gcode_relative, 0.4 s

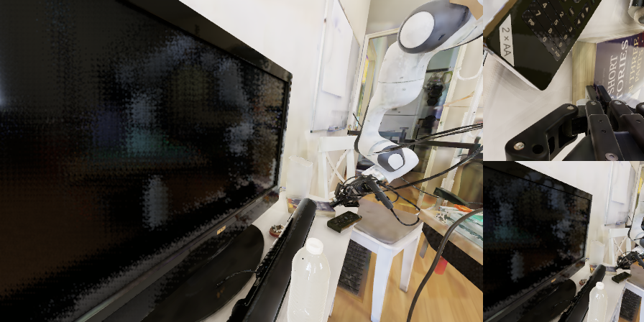R 453 295 35, -4 72 -70, -5 69 72, 7. Camera -347 527 403, 94 22 -24, 24 -97 3

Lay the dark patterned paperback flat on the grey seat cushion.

G91 G1 X-0.6 Y0.0 Z0.0 A-0.1 B-0.1 C0.0 S0.0
